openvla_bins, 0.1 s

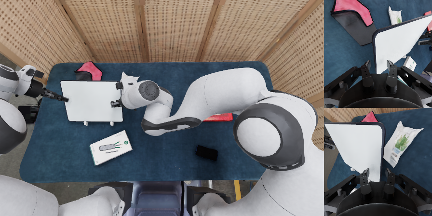R -211 -20 804, -52 11 85, 82 -20 53, 50. L -502 -48 796, 47 29 83, 82 22 -54, 50. Camera 857, 0 -37 -93

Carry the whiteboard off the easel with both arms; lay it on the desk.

128 128 128 128 128 128 31 128 128 128 128 128 128 31
